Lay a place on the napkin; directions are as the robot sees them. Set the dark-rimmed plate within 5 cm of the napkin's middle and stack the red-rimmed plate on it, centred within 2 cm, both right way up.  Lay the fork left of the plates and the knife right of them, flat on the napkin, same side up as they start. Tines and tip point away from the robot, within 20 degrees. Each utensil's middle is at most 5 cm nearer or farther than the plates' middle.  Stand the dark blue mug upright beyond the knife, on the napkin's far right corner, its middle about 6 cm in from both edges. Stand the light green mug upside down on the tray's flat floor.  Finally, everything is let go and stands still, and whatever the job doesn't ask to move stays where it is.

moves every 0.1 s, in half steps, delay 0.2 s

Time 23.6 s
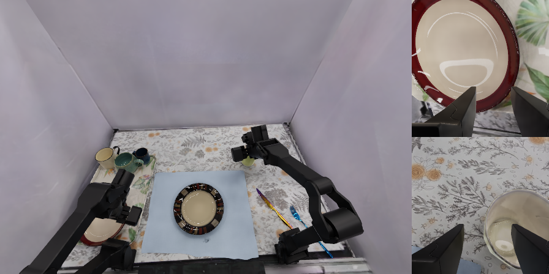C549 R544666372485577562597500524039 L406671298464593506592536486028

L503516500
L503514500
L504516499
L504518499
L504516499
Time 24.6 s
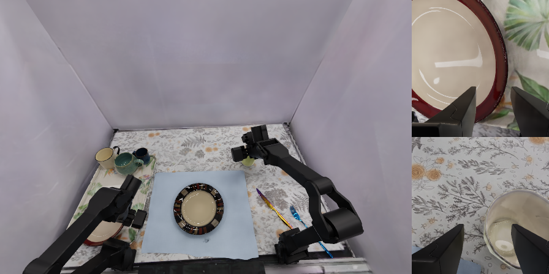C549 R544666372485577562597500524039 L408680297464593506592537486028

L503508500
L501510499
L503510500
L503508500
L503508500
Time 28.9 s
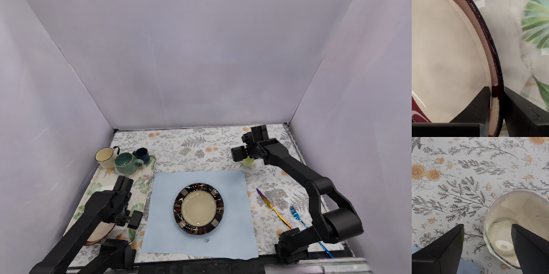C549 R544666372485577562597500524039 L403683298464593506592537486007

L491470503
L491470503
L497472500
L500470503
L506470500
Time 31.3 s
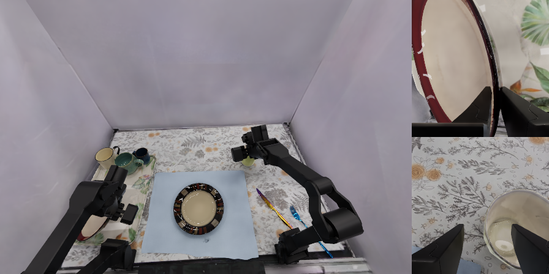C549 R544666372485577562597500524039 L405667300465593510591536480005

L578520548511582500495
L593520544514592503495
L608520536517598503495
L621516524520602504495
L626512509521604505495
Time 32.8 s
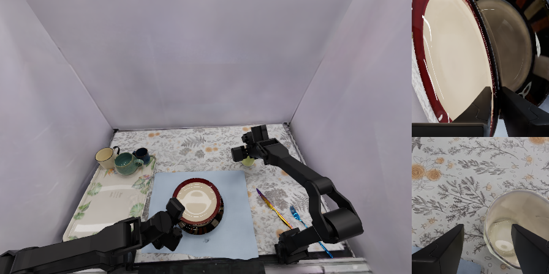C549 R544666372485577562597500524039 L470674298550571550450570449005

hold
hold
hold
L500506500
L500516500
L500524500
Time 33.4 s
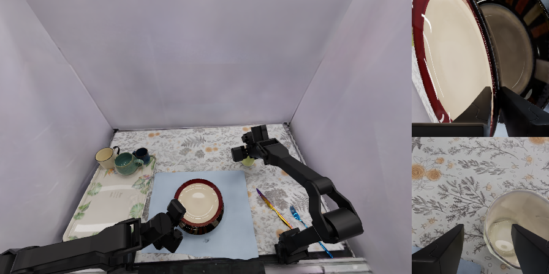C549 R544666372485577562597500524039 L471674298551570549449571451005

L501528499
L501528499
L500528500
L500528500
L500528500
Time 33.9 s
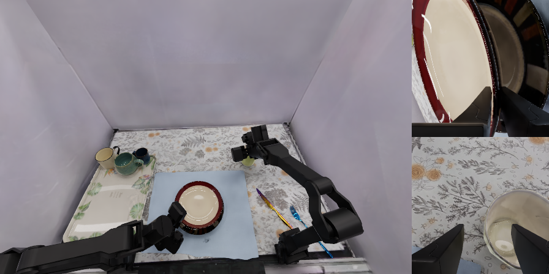C549 R544666372485577562597500524039 L471680298552570549450571451005

L500528500
L500526500
L499522501
L500518500
L499516499
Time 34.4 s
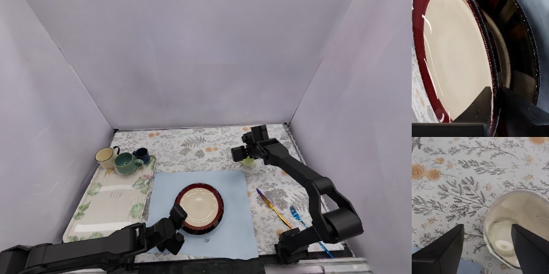C549 R544666372485577562597500524039 L471686298552570549450571451005

L497518497
L496516498
L496516498
L497512497499500501514
L497508497499500501508
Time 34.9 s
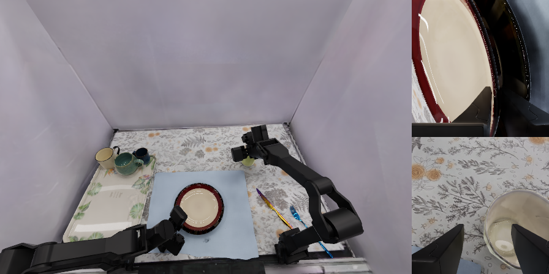C549 R544666372485577562597500524039 L471690298552569549450572451005

L499504499499500501507
L497504500500500503495
hold
hold
hold
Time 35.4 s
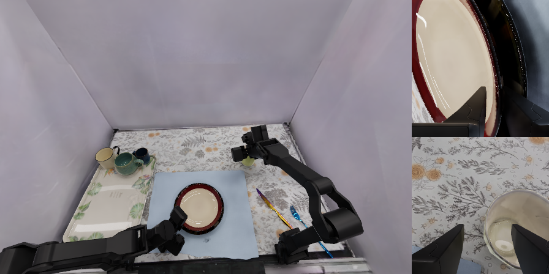C549 R544666372485577562597500524039 L471690298552570549450572451013

hold
L495496494
L492490491
L489486488
L486484488
L488482490
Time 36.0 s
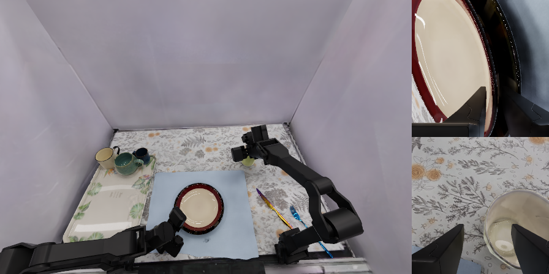C549 R544666372485577562597500524039 L470690297551570549449571451013

L490480490
L495476491
L496474496
L499476499
L500478500
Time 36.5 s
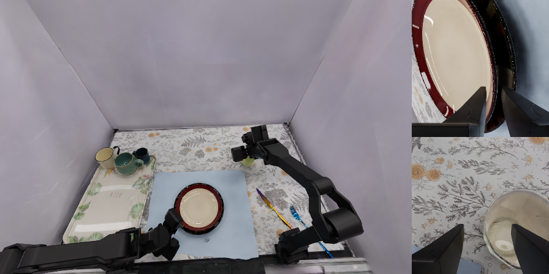C549 R544666372485577562597500524039 L467685294551570549450571451013

L501486501
L500496500
hold
hold
hold
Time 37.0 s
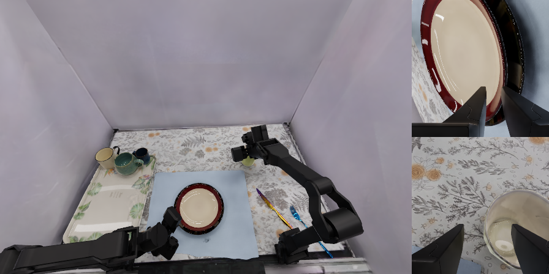C549 R544666372485577562597500524039 L467681294551570549450571451013

hold
R497506503 L504494504490490490500
R497516506 L510488507482480478500
R497520508 L512486508480476472508
R498520513 L512486508481478474508
R498524513 L511484509481476474512
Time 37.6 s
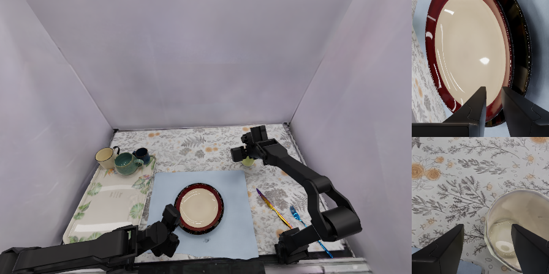C549 R544667373485577562597500524039 L468680295553569549461571442015

R498524513 L511484509480476472507
R498524513 L512486508480478472513
R498524513 L512484510480478472507
R498522513 L511482509478478474512
R497520511 L510482510478478474506
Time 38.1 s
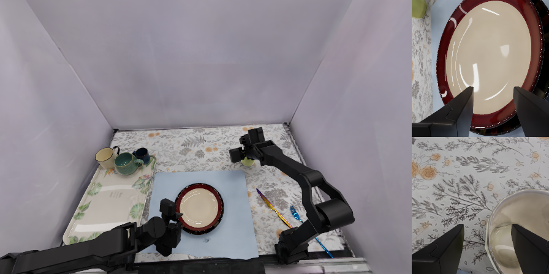C549 R543673376485577562597500524039 L471677297559564549491566425035

R497514508 L510484510480480472513
R500512506 L511482512480480472507
R500504503500500500460 L509482513478478471513
R500504500500500500460 L510480510478478471506
R499502499499500501475 L508480512478480471512
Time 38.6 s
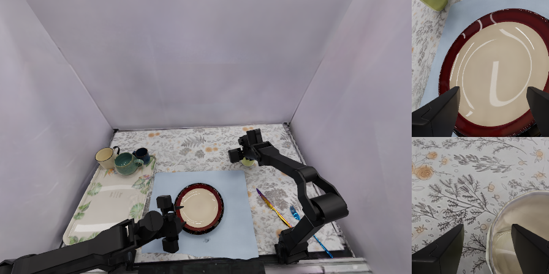C549 R543677378485577562597499524032 L473673300564559550520550416055

R500502500499500501490 L508480512477482472507
R501502501500500500490 L507478513478482471513
R501502499500500500490 L508478512478482471507
L507478513478480471512
L507476513478482471507
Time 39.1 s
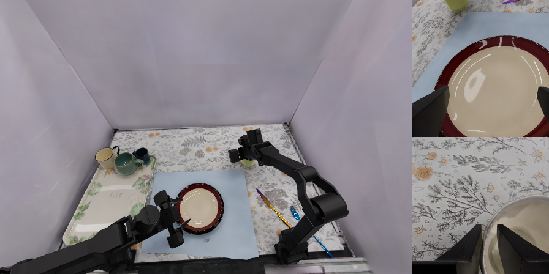C549 R543677378485577562597500524010 L475668303569552551545525414075

L507476513478482471506
L505478514478482471500
R499494499 L505478514478484471500
R500484500 L505474514477484469500
R501476501 L504474513477486469500
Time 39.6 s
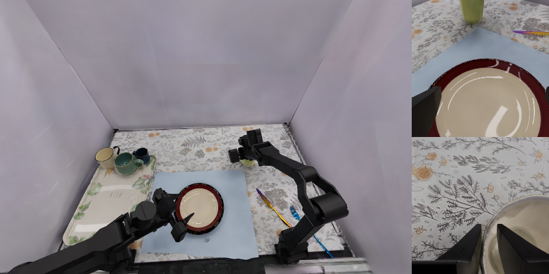C549 R543677378485577562597500524010 L476663306572544553561495421086

R500468503 L504474513477486469500
R498464504504500502491 L501474516477486469500
R497462506504500502493 L501472513478486468500
R493466501504500504494 L501472513478488468500
R489468500505502509494 L501472513477488469500
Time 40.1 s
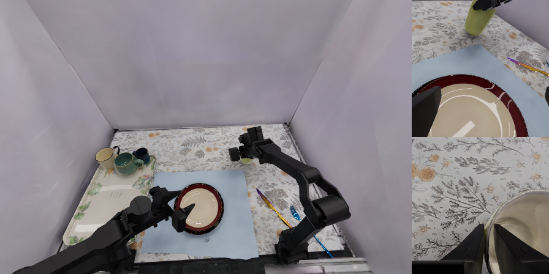C549 R543673378485578561597500524006 L477658309575537555566467432086

R483472497505504512494 L499472514477488469500
R482474495505504514494 L498474513477490469500
R480472494508504514494 L498476513477490469500
R479472495508504514494 L498474513478492471500
R480474496507506516494 L498474513480492470500
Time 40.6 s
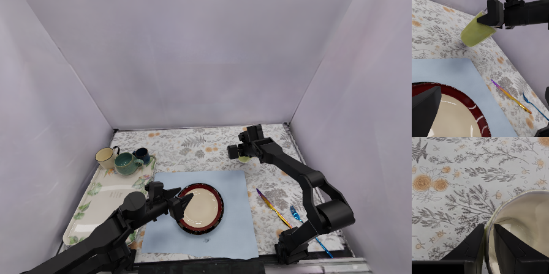C549 R540668377481576563597506522006 L477651313577528558560438449086

R480472496507506516494 L497472511480492470500
R480476494507504516494 L497474511478492471500
R479474495507504516494 L494472511478494471500
R479472495508504514494 L494472511480496470500
R480470494508504514494 L495472510480496470500
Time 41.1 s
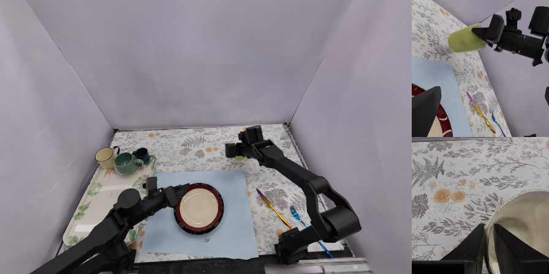C549 R535663375475570567597518518006 L476644316578518560543415469086

R486476497505504512494 L496476507482496475500
R490482498504504510494 L497482506488498481500
R493484501504502507494 L497484506491498484500
R494484500504502504494 L497488506491498487500
R496488501 L496490504491498487500
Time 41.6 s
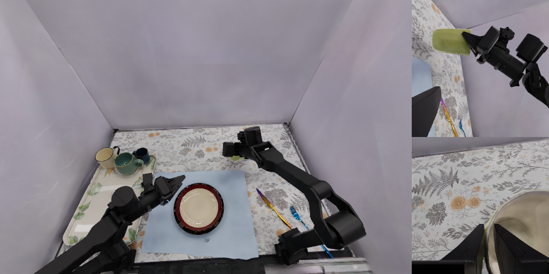C549 R531660373471565570595527515006 L475638318579509561524404483086

R497488503 L497488503493500490500
R500490503 L497490503493500490500
R500490503 L499492501493500490500
R500490503 L497492503493498490500
R499492501 L497492503493498493500
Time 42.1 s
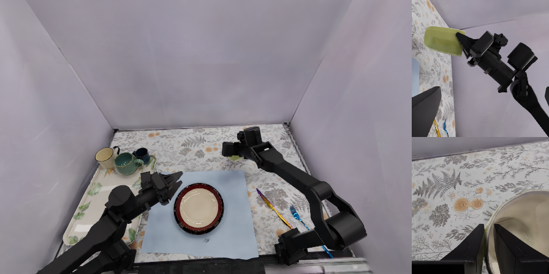C549 R530659373470564570595528515006 L474636319579505561514401490086

R501494501 L497494503493500493500
L497490503495500491500
L499490501495500491500
L499492501493500490500
L497490503493500490500
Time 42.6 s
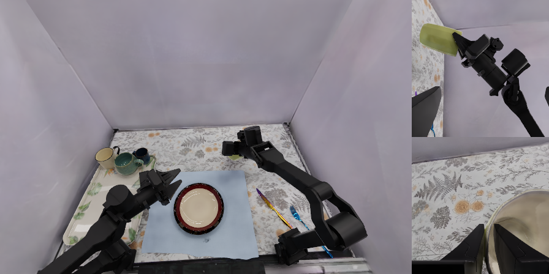C549 R530658373470564571595528515006 L474634320579503562507400495086

L497492503495500491500
L499496501495500494500
hold
hold
hold
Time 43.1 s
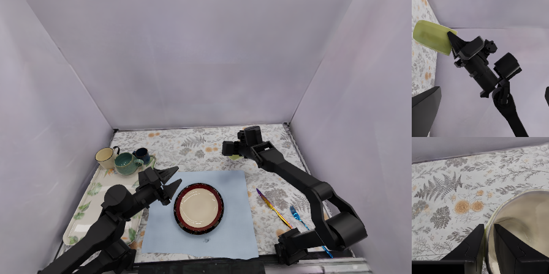C549 R530658373470564571595528515006 L473632320579500562500400501086

hold
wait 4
R496498498501500504494
R489492494501502510494
R479482487502504517494
R468470478503504527494
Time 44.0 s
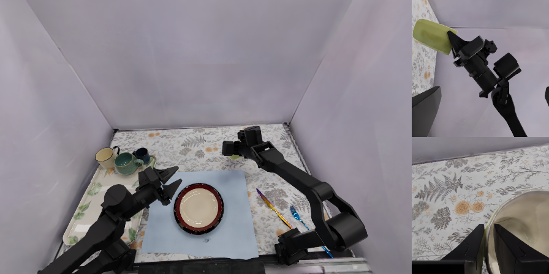C549 R530657373469563572595529515006 L473632320579500562499400501086

R460460472504504534494
R456454464504504543494
R451448456502504550494
R449446449498502554494
R451442444498498557494
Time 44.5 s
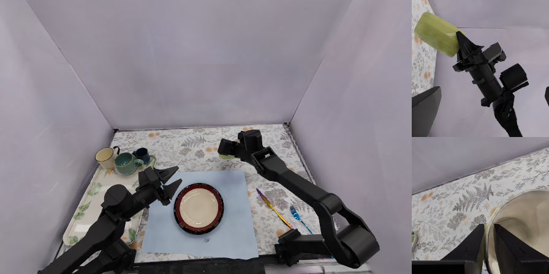C549 R522650368459552575586550512006 L473632320579500562499400501086

R454442439495496559494
R458444435492494559494
R461444432488490558494
R469448431488488555495
R473450433488486552495
